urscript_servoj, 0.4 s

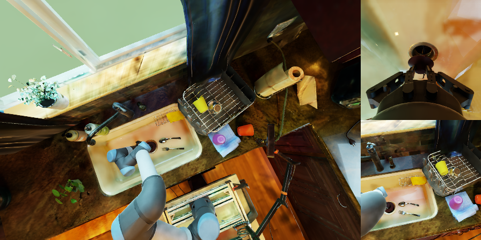R joints -158 -40 96 -124 -121 -59, 518 212 -155, -11 -60 -80, 99 -8 -7, 31. Camera 462 -41 1032, 13 -5 -99, -40 -92 0
servoj([-2.7652, -0.6938, 1.6732, -2.1682, -2.1114, -1.0286])
rq_move(161)

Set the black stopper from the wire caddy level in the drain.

servoj([-2.7656, -0.6351, 1.6498, -2.2046, -2.1113, -1.0301])
rq_move(253)
